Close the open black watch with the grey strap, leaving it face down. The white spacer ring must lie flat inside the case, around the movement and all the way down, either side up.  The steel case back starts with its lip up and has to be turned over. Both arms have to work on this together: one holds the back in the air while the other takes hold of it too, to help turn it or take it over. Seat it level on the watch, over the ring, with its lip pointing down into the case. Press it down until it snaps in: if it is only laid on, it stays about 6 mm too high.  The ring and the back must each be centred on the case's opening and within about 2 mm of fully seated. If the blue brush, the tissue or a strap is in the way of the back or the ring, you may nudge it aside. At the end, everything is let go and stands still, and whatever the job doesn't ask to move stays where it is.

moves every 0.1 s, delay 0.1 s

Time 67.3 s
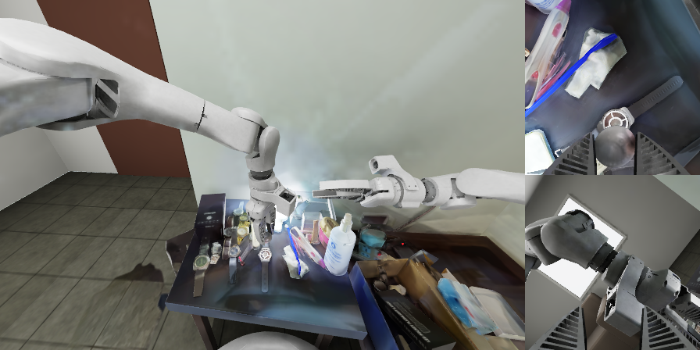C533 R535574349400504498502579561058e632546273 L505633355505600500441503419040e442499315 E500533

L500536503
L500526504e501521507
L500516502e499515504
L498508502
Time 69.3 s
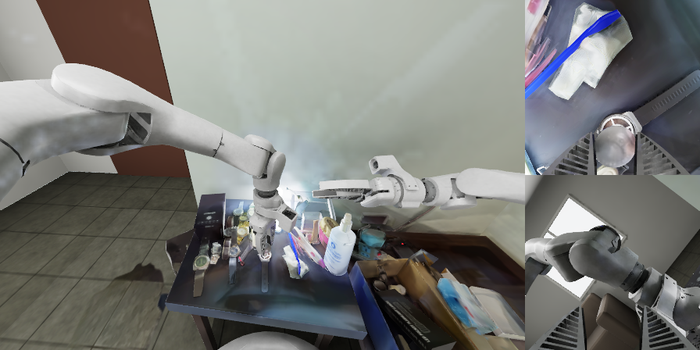C533 R535575349400504498502579561058e632546273 L504647357500600500442500419040e449509319 E500533

L502511496496501502500
L502511496497501502500
L501508496
L502505496
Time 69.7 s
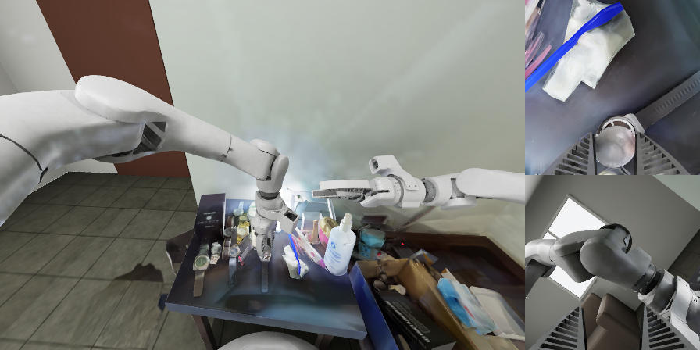C533 R535575349400504498502579561058e632546273 L504650357497600496442496419040e453513320 E500533

L501503495
L501502495
L501501496
L501501496
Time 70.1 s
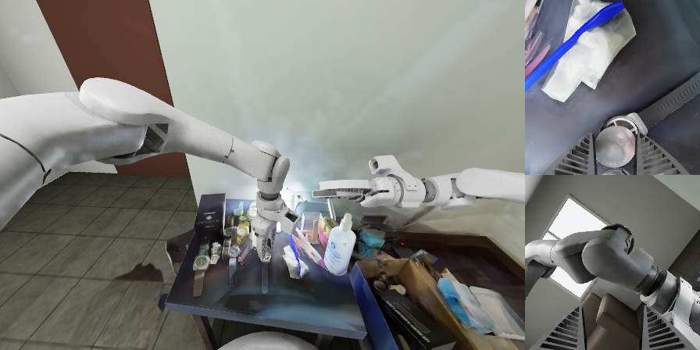C533 R535575349400504498502579561058e632546273 L505651357497600496442495419040e454513320 E500533

L501501496
L500501496
L500501498
hold
